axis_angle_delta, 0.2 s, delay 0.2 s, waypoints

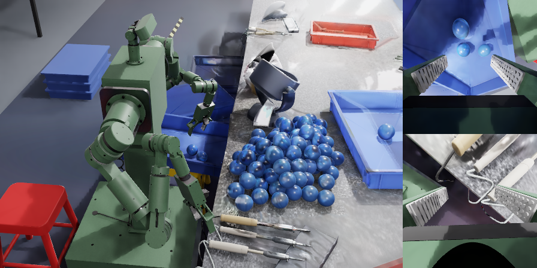R 314 -444 38, 30 -2 -95, 61 -77 21, 85. L 177 458 -194, -28 19 -94, -70 -71 6, 84. Camera 410 -1499 1141, -9 82 -56, 99 10 0

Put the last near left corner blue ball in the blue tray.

left position: 5.0 -8.8 8.5; rotation: -0.87 0.50 0.03 9.0; gripper: 8.5
